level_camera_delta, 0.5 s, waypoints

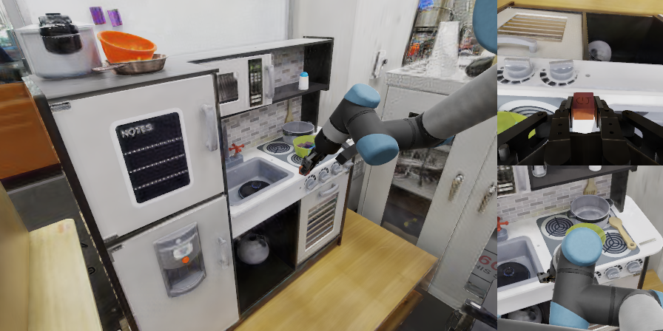R 167 437 759, -35 87 36, -71 0 -70, 23. Camera 464, -2 48 87, 100 5 0

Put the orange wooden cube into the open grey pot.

R496494500501501500477
